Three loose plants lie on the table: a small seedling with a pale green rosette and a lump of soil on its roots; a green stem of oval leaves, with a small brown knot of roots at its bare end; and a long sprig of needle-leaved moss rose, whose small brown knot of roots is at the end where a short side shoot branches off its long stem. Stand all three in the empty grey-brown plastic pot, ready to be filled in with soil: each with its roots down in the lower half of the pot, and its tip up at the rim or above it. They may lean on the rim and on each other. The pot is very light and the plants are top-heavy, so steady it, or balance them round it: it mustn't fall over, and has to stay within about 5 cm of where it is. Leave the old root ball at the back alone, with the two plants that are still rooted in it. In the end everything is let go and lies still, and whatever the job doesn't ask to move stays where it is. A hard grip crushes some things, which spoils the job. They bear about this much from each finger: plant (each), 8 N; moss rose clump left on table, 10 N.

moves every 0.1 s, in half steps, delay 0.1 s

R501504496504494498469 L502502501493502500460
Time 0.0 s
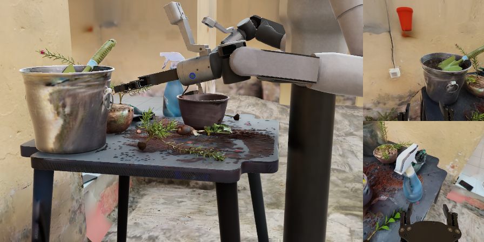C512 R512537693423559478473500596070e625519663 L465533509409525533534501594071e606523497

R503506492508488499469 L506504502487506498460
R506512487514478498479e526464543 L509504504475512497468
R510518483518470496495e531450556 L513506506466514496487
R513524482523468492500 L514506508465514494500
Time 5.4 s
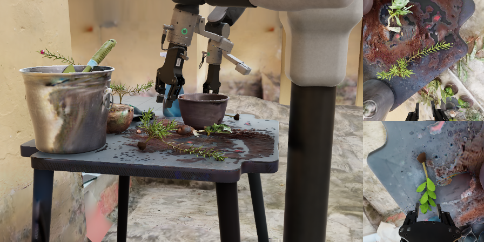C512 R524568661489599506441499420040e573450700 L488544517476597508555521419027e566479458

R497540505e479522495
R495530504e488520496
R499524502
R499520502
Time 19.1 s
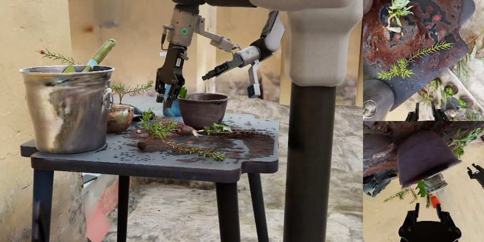C512 R519537623422527444541455421039e604460705 L488544517476597508555521419027e566479458

R510498451492492497500e488522499
R509498453495490497500e483516500
R507494456497490498500e478510499
R503490461497490500500e476506500
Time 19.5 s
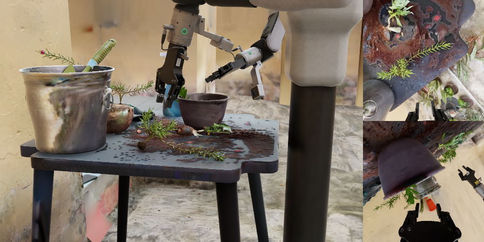C512 R522537614426527438544450425039e602464705 L488544517476597508555521419027e566479458

R502488467497490500500e476504500
R501490471499492502500e480502500
R501492478499494502500e483502500
R502496484e488502499
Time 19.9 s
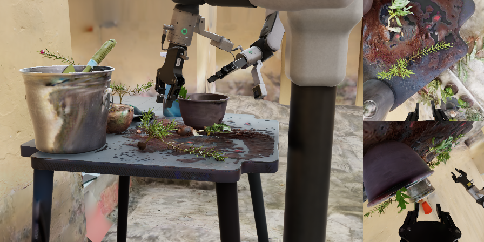C512 R524537607430527434548449429039e599465705 L488544517476597508555521419027e566479458

R501496491e493500500
R501498496e497500500
hold
hold
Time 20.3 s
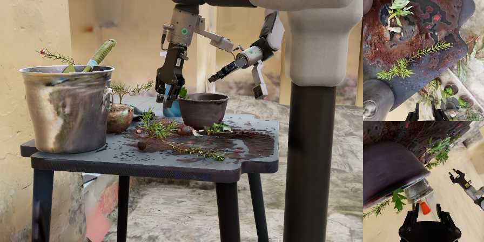C512 R524536606431527433549449429039e597466705 L488544517476597508555521419027e566479458

hold
hold
R484504484500502493500
R470510469498506486500
R458504448496508485500
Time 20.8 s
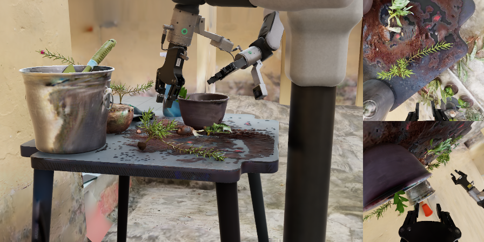C512 R521538604431530435544446428039e593468704 L488544517476597508555521419027e566479458

R456508441497510480500
R455506436495510479500
R454506438496510482500
R454506438497510480500
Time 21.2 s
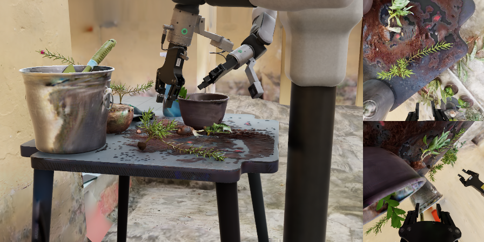C512 R512541593430540441528439426039e579475700 L488544517476597508555521419027e566479458

R456508441497510480500
R458508438498512479500
R459516437500516476500
R472506450500510486500
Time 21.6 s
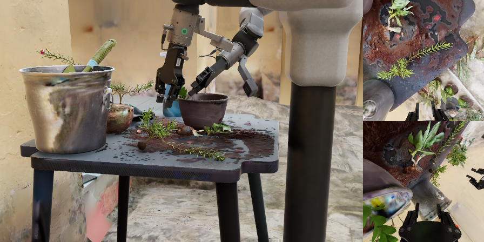C512 R504545582432552448509436424039e565482691 L488544517476597508555521419027e566479458

R485508455504512483500
R492522460509518474500
R506518453511516474500
R520520465516516474500
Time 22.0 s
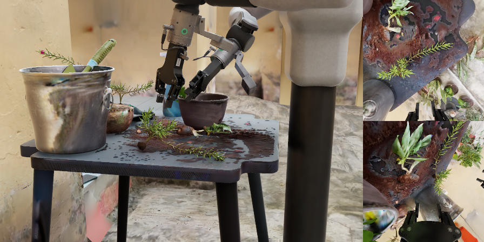C512 R502549575437566460490441420039e553488680 L488544517476597508555521419027e566479458

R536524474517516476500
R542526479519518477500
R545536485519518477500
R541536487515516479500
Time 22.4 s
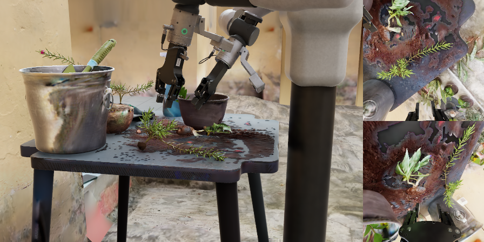C512 R510555573445581478470456415039e544490667 L488544517476597508555521419027e566479458

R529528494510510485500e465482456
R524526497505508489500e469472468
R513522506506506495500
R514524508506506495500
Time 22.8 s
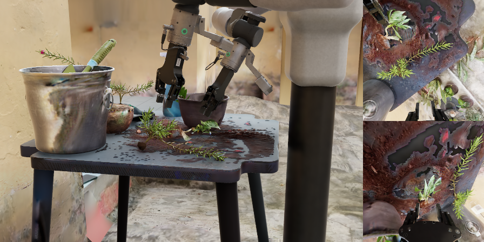C512 R515561572451586486460464416039e539489659 L488544517476597508555521419027e566479458

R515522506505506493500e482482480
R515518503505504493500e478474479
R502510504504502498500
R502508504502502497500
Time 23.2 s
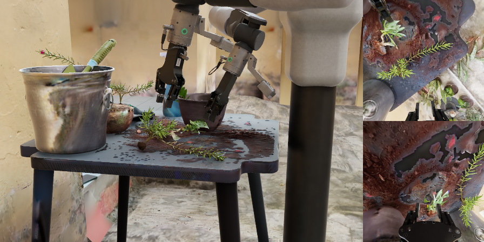C512 R518564573454588490456468416039e536487656 L488544517476597508555521419027e566479458

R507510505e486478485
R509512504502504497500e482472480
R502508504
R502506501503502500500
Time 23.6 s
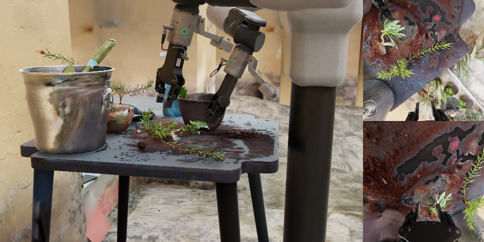C512 R519566573456589492453470417039e534484654 L488544517476597508555521419027e566479458

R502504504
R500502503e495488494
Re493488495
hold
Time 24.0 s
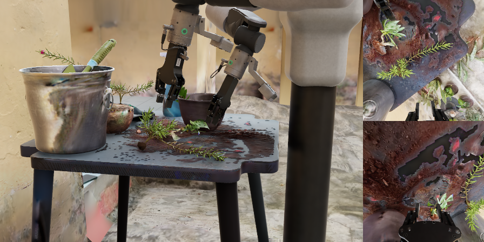C512 R520567574457590493452470417039e534483653 L488544517476597508555521419027e566479458

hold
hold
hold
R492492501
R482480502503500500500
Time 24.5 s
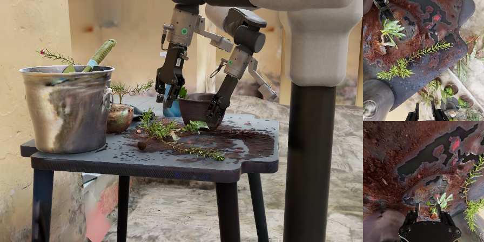C512 R520566574456590493453471417039e533482652 L488544517476597508555521419027e566479458

R458470500
R442466498503498502500e484448491
R436488501505500503500e483454486
R431504500505498506500
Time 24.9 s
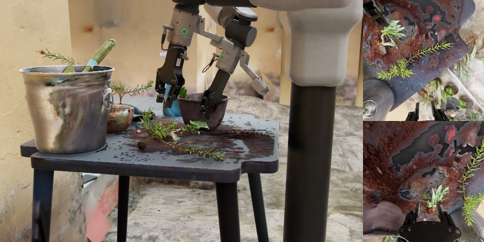C512 R510562574456590495453473416039e531477652 L488544517476597508555521419027e566479458

R450528501
R463536501
R483530500e496502485
R488526499e496500485
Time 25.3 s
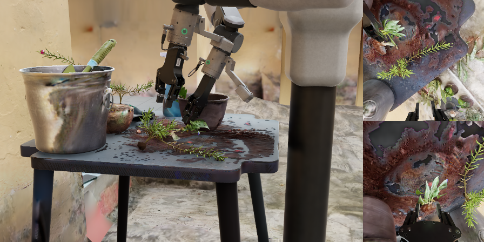C512 R503567574456590496454473415039e531476650 L488544517476597508555521419027e566479458

R486522500
R487524501
R494520498
R495516497
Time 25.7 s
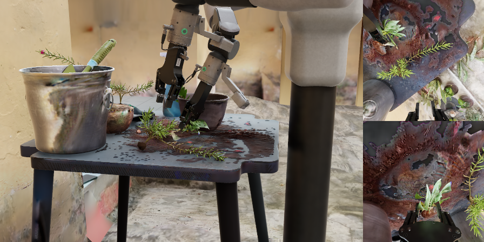C512 R500572574456590496454474415039e531477648 L488544517476597508555521419027e566479458

R495514497
R496512499
R496510499
R497510498
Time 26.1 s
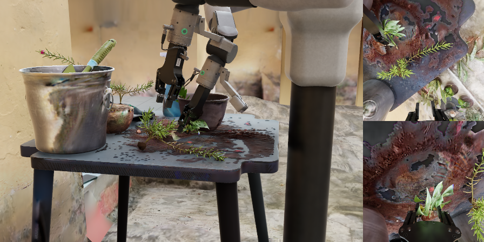C512 R499574574456590496454474415039e531479648 L488544517476597508555521419027e566479458

R497512498
R497510498
R498506499
hold
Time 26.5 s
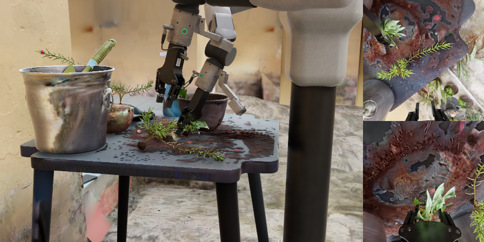C512 R498576574456590496454474415039e531480647 L488544517476597508555521419027e566479458

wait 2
R501500498501500498495
R501500498501500498495
R500500500500500500495
R500500500500500500495
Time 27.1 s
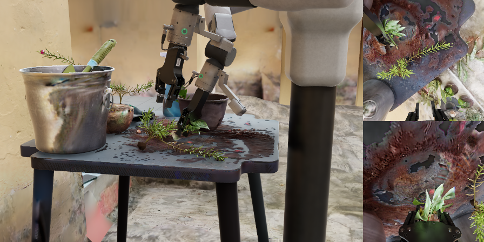C512 R498576573456590497454474415035e531480647 L488544517476597508555521419027e566479458

R500500500500500500495
R499500502500500500495
R500500500500500500495
R500500500500500500495
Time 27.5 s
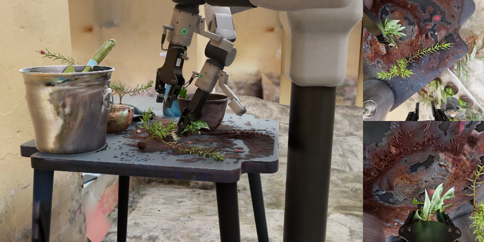C512 R498576573456590496454474415028e531480647 L488544517476597508555521419027e566479458

R500500500500500500495
R500500500500500500495
R500500500500500500495
R500500500500500500495
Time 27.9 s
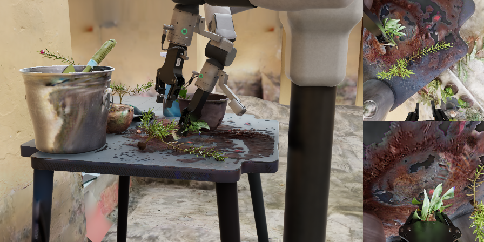C512 R498576573456590496454474415023e531480647 L488544517476597508555521419027e566479458

hold
hold
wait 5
R500476503
R502454504500502497500
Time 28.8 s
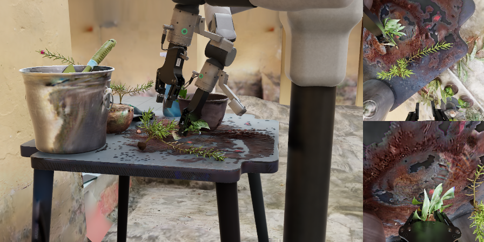C512 R499575574456590497454474415021e531479647 L488544517476597508555521419027e566479458

R499418504498502496500
R498394503495502497500
R496380502494502498500
R497380505495502497500
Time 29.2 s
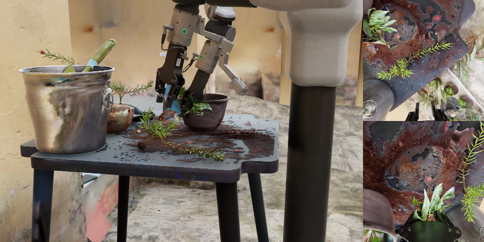C512 R500560575460591496452475416021e530470652 L488544517476597508555521419027e566479458

R498380506491502491500
R497380505489504487500e510416534
R501396513486508482500e517424542
R499406519484510481500
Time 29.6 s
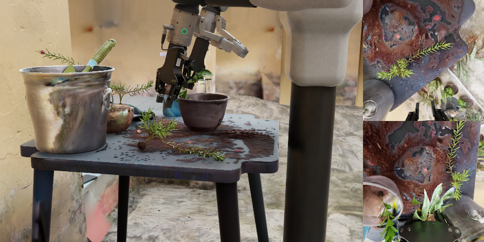C512 R502536576471595491446476419021e532458661 L488544517476597508555521419027e566479458

R510442531481512474500
R518466537481510472500
R522488545482512470500e538488561
R522494545482512470500e539484555
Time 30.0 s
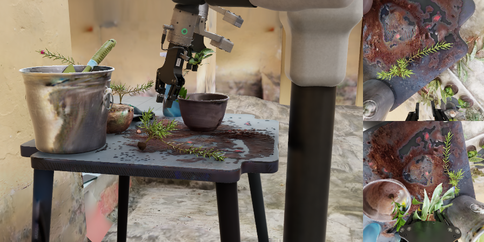C512 R508528582491597479436478426021e538454672 L488544517476597508555521419027e566479458

R518498550484512471500
R521504549482512470500
R527508549480512469500
R527510549480514469500e540504543
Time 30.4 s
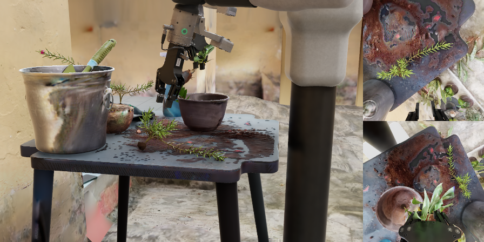C512 R513529591510594467428484433021e546455682 L488544517476597508555521419027e566479458

R527510549483514468500e539498538
R523512553485512470500
R524510546484510471500
R521512539486510475500
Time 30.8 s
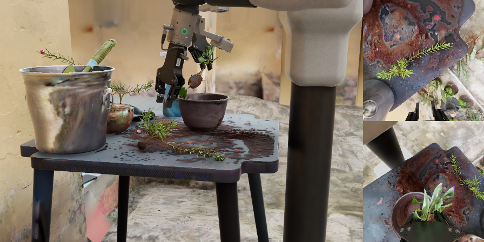C512 R519530600527585454420493440021e553456688 L488544517476597508555521419027e566479458

R517510532490508480500e520496514
R509508519495506489500e508484506
R504504518497504493500
R507500515494504491500
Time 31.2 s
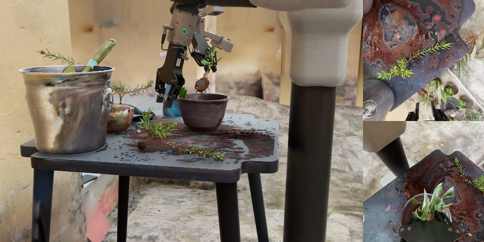C512 R522531604533579449418498443021e556457691 L488544517476597508555521419027e566479458

R507504517495504489500
R507506515497504490500e502488501
R506504512496502492500e500482500
R504502512498502496500
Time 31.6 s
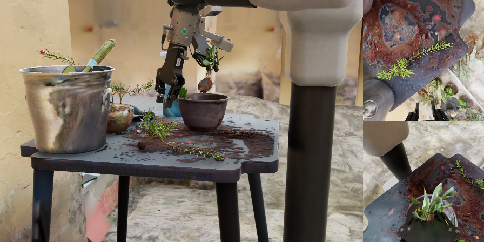C512 R524532607537575445416501445021e557457692 L488544517476597508555521419027e566479458

R503502510498502496500
R506502509497502493500
R504502508497502493500
R502502504e497486498
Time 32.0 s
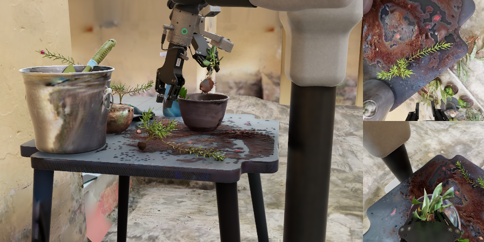C512 R525532608540572443416503446021e557455692 L488544517476597508555521419027e566479458

Re497484498
hold
hold
hold
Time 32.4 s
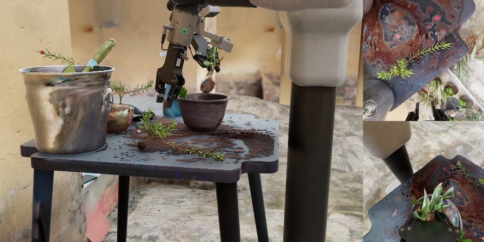C512 R525532609540572443416504446021e557455691 L488544517476597508555521419027e566479458

hold
R497522500
R497542500
R500564503500500500500
R502574501
R505558503e480508483
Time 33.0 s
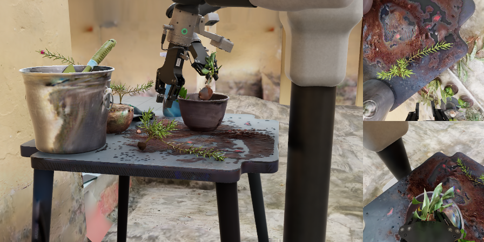C512 R523542609539572442416502446021e554457689 L488544517476597508555521419027e566479458

R506550502e480504483
R500546503
R502544501
R504528501
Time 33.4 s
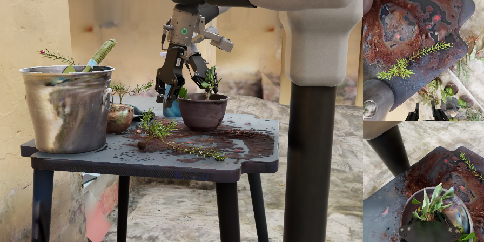C512 R524550609539572442416502446021e551459687 L488544517476597508555521419027e566479458

R504522501
R502524501
R503524502
R503520502
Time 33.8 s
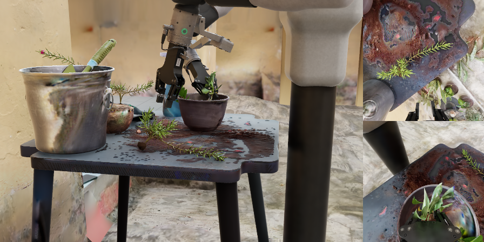C512 R524555609539571442416503446021e550462686 L488544517476597508555521419027e566479458

R502516501
R502514501
R502514501
R503514502
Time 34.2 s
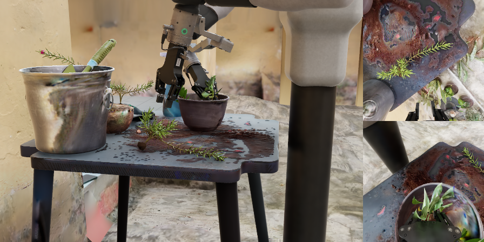C512 R524558609539571442416503446021e549463685 L488544517476597508555521419027e566479458

R503514502
R502510501
R502504501
hold
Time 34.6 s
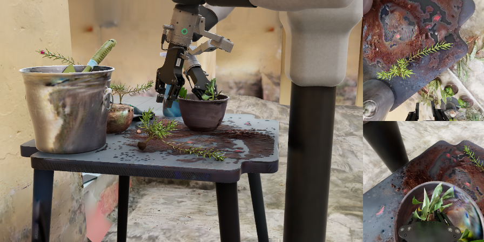C512 R524559609539571442416503446021e549464685 L488544517476597508555521419027e566479458

hold
R502502501500498500519 L505504503499508502500
R502502501500498500519 L510510507497516500500
R502502501502500501514 L520522514495528497500
